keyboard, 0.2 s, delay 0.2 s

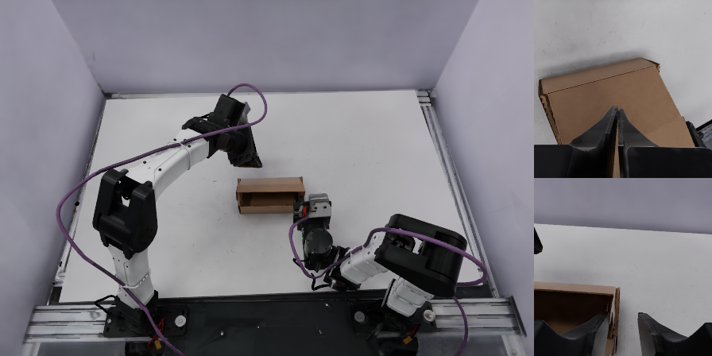R 97 849 454, -3 2 100, 100 -5 3, 29. L -37 832 560, 46 80 38, 87 -49 -1, 0. Camera 969, -1 85 52, 100 1 0

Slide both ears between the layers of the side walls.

R> f1 s1 x20
